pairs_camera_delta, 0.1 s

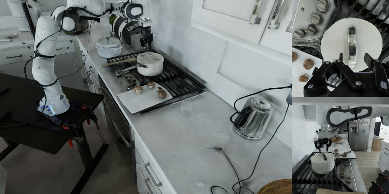R 16 -349 1326, 11 84 53, 52 -51 69, 54. Camera 744, 0 -80 -61

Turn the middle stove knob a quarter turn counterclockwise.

position x=-60 y=+3 z=-3 rotation rx=-3.4 ry=+8.8 rz=+0.9 grip=-1
